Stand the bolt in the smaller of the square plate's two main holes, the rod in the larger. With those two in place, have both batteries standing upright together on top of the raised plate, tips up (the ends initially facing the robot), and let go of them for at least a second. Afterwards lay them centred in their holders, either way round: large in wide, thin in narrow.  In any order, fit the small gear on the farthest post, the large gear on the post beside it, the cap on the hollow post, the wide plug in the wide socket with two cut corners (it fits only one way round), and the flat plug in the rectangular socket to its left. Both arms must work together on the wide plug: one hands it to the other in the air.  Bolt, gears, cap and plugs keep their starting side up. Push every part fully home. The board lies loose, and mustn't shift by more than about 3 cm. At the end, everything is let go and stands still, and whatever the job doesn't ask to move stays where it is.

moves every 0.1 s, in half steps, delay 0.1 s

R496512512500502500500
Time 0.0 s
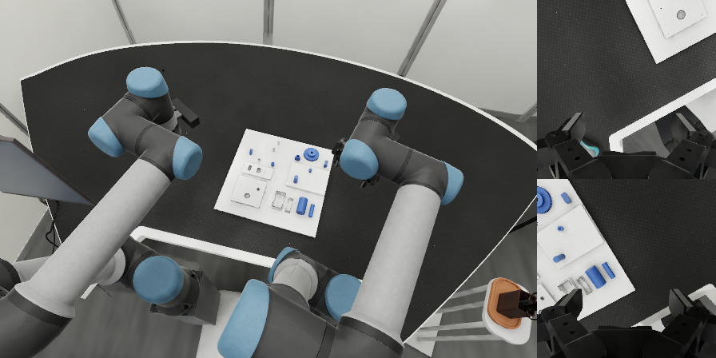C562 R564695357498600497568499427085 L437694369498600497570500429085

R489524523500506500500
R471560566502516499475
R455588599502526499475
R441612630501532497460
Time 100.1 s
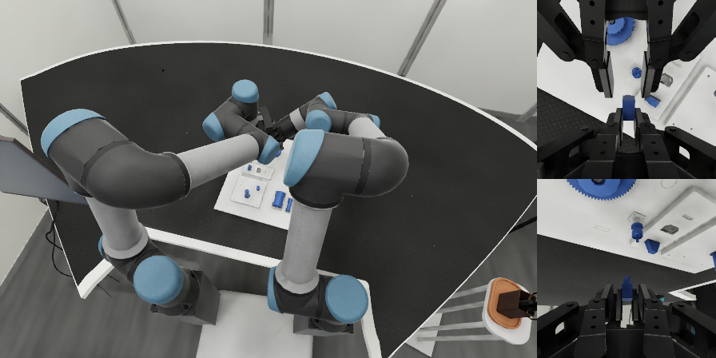C562 R498738414420557480523500403026 L487741411500600500523500403011

R589436521 L504500492500484500490
R591434522 L513500478500456500490
R590432520 L519500465500434500490
R588434519 L527500456500412500490
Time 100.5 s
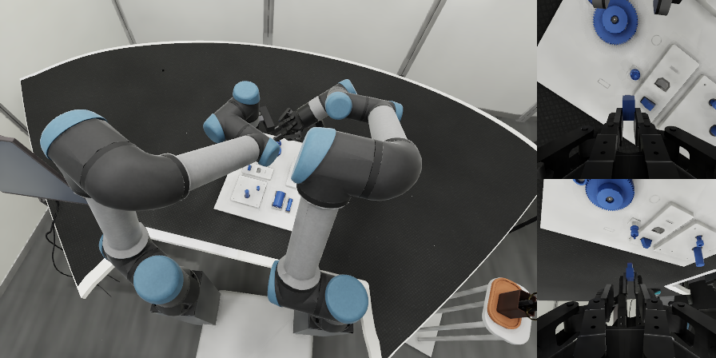C562 R513727418420557481523500403026 L489741408500600500539500408011

R583436518 L526500454500408500490
R560456512 L528512454500406500490
R539472507 L527522452500408500490
R515490501 L520554463500428500490
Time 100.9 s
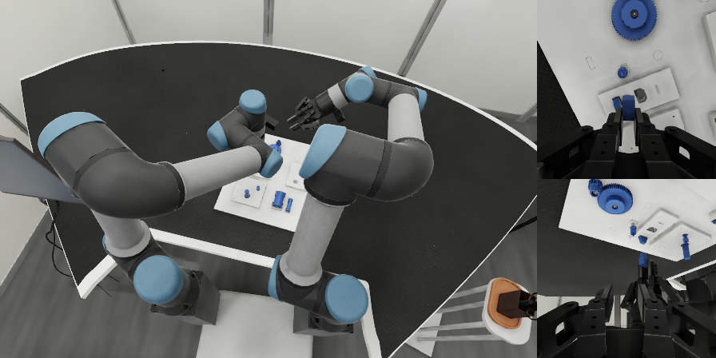C562 R526718421420557481523500403026 L493741401499600500579500438011

R509494501 L516578473500446500490
L507574489500476500490
L502552495500490500490
L497524499
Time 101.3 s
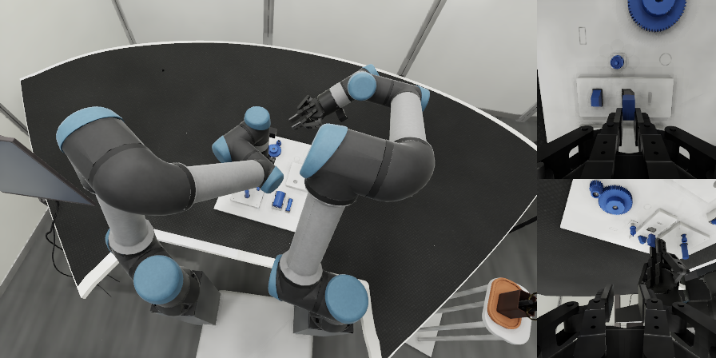C562 R527716421421558481523500403026 L496753396500600500596500471011

L497514499
L497504499
L498504501
L498504501
hold
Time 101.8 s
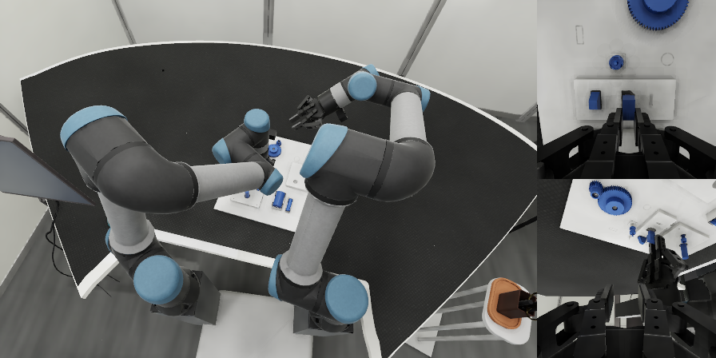C562 R528716421421558481523500403026 L496755396500600500596500471011

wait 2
L500502500
L500504500502500499490
L500504500
L499504498
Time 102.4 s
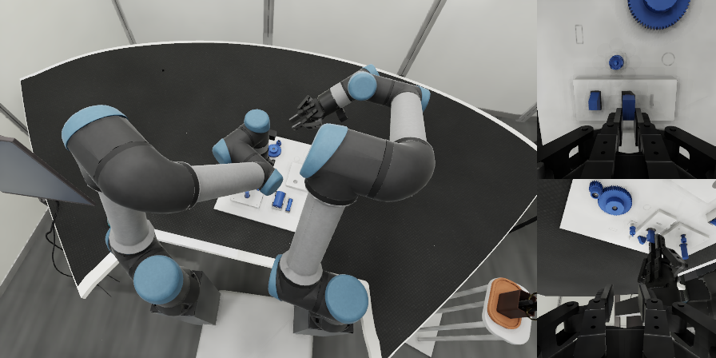C562 R528716421421558481523500403026 L496755396500600501596500471011

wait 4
L500502500
hold
L500504500
L500504500
L500504500
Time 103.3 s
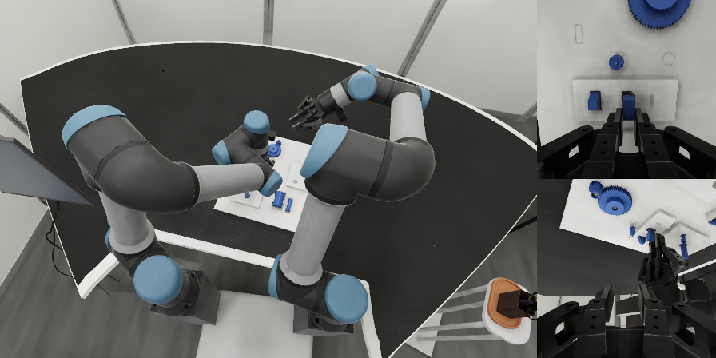C562 R528716421421558481523500403026 L496756396500600501596500471011

L500504500
L500504500
L500506500
hold
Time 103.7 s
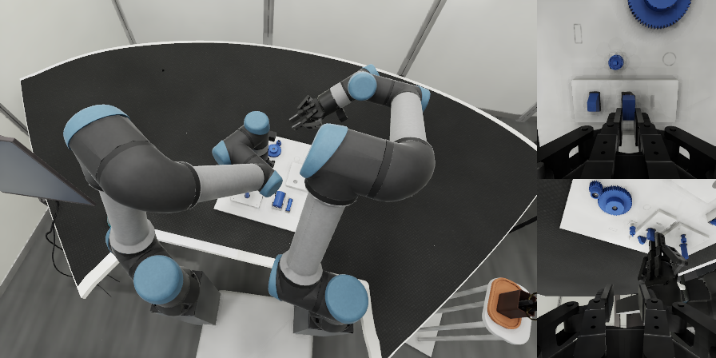C562 R528716421421558481523500403026 L496756396500600501596500471011

hold
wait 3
L500502500
L500506500
L500510500
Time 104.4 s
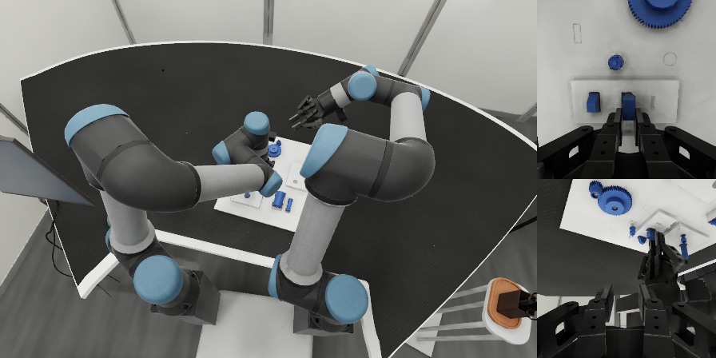C562 R528716421421558481523500403026 L496757396500600501596500471011

L500510500
L500508500
hold
hold
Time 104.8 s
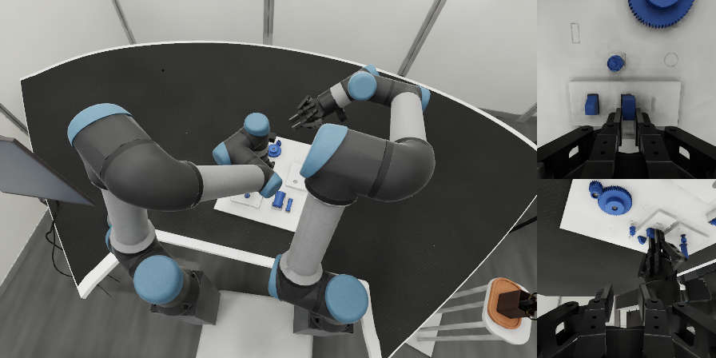C562 R528716421421558481523500403026 L496758396500600501596500471011

L500500500
L500500500
hold
hold
